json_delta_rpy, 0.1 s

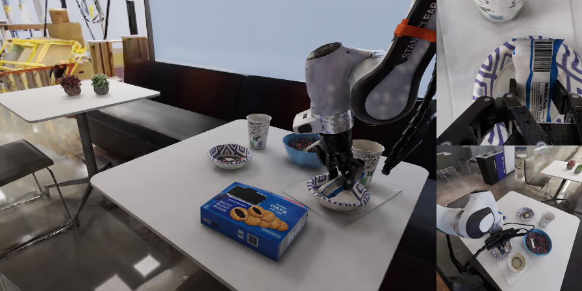R 426 -189 55, -19 -27 -94, -86 51 3, 44. Camera 319 514 436, 53 -75 -40, -82 -58 0

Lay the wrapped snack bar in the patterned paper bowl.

{"arm": {"position": {"x": -0.7, "y": -0.2, "z": -2.8}, "rotation": {"roll": -0.1, "pitch": 0.2, "yaw": 0.0}}}
